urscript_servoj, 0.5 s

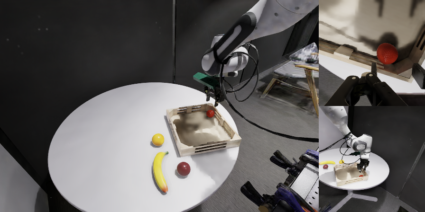R joints 9 40 -19 -104 18 142 77, 638 -110 103, 1 -2 -100, 99 -11 1, 58. Camera 220 526 585, 68 -46 -57, -59 -81 -4
servoj([0.1513, 0.6999, -0.3349, -1.8220, 0.3122, 2.4815, 1.3417])
rq_move(87)

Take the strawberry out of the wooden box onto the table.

servoj([0.1469, 0.6939, -0.3333, -1.8081, 0.3345, 2.4465, 1.3509])
rq_move(85)
